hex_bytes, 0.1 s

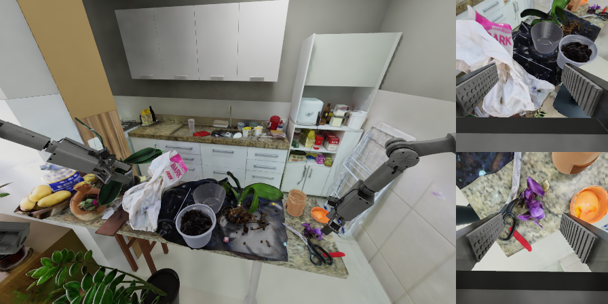R 369 499 381, -19 97 17, 66 0 75, 71. L -351 333 454, 61 71 37, 51 1 -86, 79. Base. Camera 594, 0 47 88, 100 -1 0

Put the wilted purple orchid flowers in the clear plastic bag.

84E81F8367F1827814166800800800800800800000800800800
